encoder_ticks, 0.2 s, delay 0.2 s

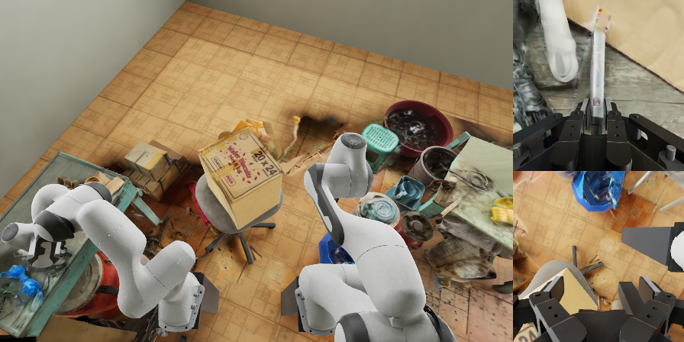R joints 0 -40 1 -154 0 111 45, 322 -276 428, -4 -1 -100, -100 -3 4, 85. L joints 49 60 27 -97 -45 146 -15, 158 895 21, 0 0 -100, 95 -31 0, 17. Camera -116 -4 1388, 48 -1 -88, 3 -100 2
2052,1589,2055,296,2044,3315,2555,85,2607,2732,2352,943,1540,3712,1881,17

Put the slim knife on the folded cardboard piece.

2052,1589,2055,296,2044,3315,2555,85,2580,2685,2377,909,1559,3687,1867,0
